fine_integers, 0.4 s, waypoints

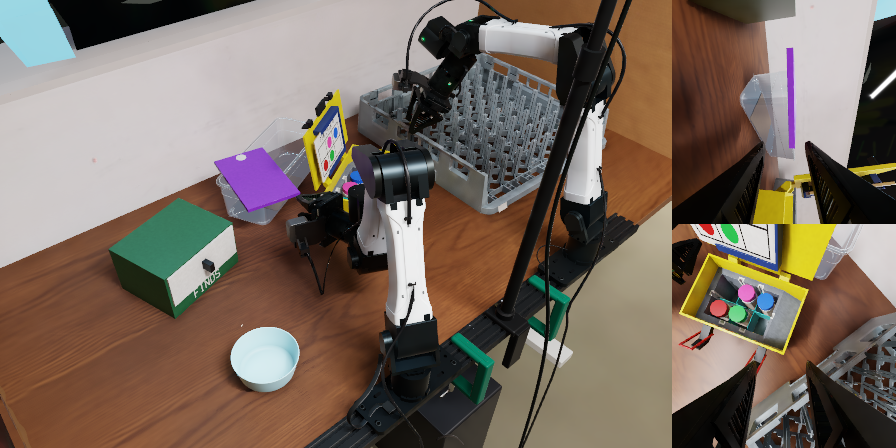R 423 -164 187, 31 41 -86, 79 -61 -1, 47. L 424 154 104, 98 13 -12, 13 -5 99, 40. Camera -356 698 881, 58 -48 -66, -63 -77 0
42270,-16434,18694,-25264,-12383,-6889,4728,42406,15352,10419,12786,13716,12897,3961

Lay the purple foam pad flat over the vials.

42348,-15999,20946,-24391,-13099,-7809,4671,43084,16186,11244,12131,13984,13109,4036
